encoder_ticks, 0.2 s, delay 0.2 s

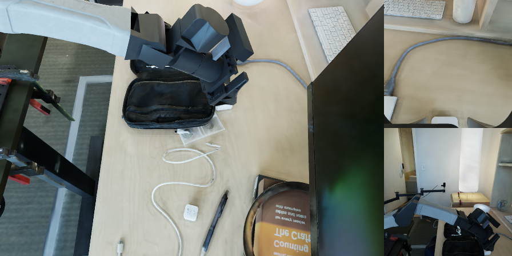R joints 1 161 139 -16 -3 -3, 684 22 53, 79 7 -61, 9 -100 0, 61. Camera 567 -324 542, 4 46 -89, 100 -7 1
2062,3881,3630,1867,2013,2018,61

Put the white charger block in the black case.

2064,3922,3656,1859,2010,2016,55
